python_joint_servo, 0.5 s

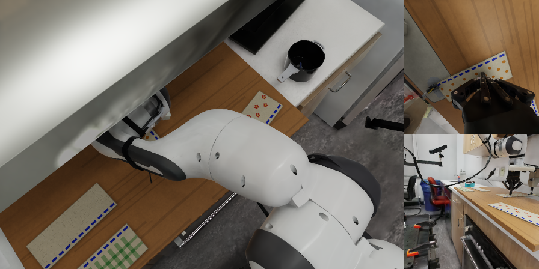R joints -5 37 10 -84 -6 120 -56, 713 35 62, -1 1 -100, -89 46 1, 0. Camera 325 141 907, 28 -26 -93, -68 -73 0
arm.servo_j([-0.089, 0.645, 0.175, -1.458, -0.107, 2.090, -0.983])
arm.gripper.move(0.000)

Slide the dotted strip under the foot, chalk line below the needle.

arm.servo_j([-0.070, 0.747, 0.164, -1.314, -0.122, 2.047, -0.954])
